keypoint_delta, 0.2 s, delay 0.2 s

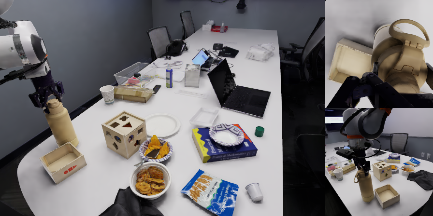R -487 421 701, 1 100 0, 36 0 93, 67. Camera 641, -2 53 85, 100 4 0

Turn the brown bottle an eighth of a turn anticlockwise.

R500491501531500533468500465
